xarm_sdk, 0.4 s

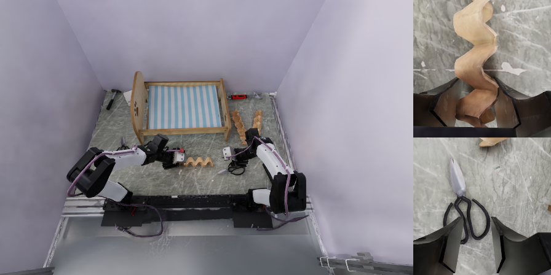R 202 -215 70, 3 56 -82, 97 17 16, 39. L 208 77 22, 9 -71 -70, -99 0 -14, 42. Camera -193 -20 974, 51 -5 -86, 0 -100 6
right.set_servo_cartesian([202.0, -215.1, 70.0, 169.1, -32.9, 106.0])
right.set_gripper_position(383)
left.set_servo_cartesian([208.5, 76.9, 21.8, -169.0, -44.6, -97.9])
left.set_gripper_position(416)

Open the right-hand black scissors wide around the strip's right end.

right.set_servo_cartesian([193.2, -228.6, 69.2, 177.6, -34.9, 103.4])
right.set_gripper_position(375)
left.set_servo_cartesian([217.6, 78.3, 19.2, -166.1, -42.8, -98.6])
left.set_gripper_position(395)
